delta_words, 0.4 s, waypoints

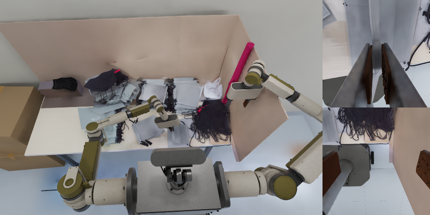R 398 888 568, 1 100 0, 100 -1 3, 84. L 51 1208 576, 26 96 2, 96 -26 5, 8. Camera 1318, -2 85 53, 100 2 0

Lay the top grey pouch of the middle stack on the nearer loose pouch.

R right 1 away 2 L left 27 down 61 near 4 tipnear 1 tipleft 2 close 8
